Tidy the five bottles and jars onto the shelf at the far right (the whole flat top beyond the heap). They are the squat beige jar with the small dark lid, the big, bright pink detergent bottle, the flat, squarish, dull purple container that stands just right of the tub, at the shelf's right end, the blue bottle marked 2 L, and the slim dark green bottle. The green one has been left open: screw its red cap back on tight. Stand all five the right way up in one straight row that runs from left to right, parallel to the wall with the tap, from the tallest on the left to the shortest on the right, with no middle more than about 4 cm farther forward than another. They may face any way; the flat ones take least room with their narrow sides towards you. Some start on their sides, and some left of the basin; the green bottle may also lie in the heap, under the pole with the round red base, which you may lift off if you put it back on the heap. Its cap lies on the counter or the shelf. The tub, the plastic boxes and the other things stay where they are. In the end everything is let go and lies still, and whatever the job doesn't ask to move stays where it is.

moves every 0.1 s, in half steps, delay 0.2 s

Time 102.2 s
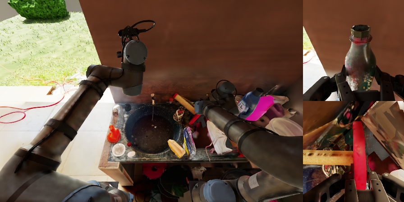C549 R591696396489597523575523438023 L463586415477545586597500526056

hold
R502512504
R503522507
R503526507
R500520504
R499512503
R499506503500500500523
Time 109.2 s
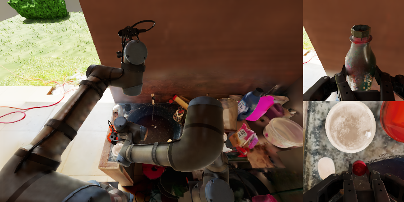C549 R450730341500600500474500597030 L463586415477545586597500526056

hold
hold
hold
R500482500
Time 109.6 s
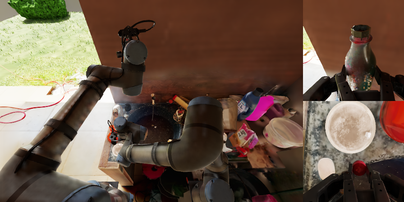C549 R450730341500600500474500597030 L463586415477545586597500526056

R500464500
R522424501506500508490
R545400501511500515490
R574390503515500517490
R583398503515500517490
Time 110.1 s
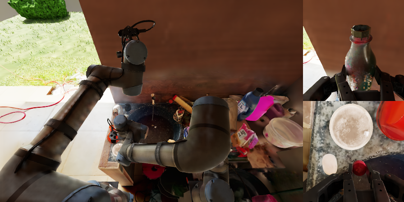C549 R452722341498600501474498597030 L463586415477545586597500526056

R589402502515500517490
R589402500513498518490
R555438500508500512490
R527472501
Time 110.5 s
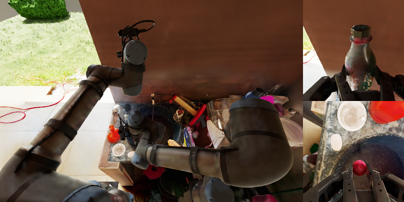C549 R467704341487599511475486596030 L463586415477545586597500526056

hold
hold
hold
R504496509
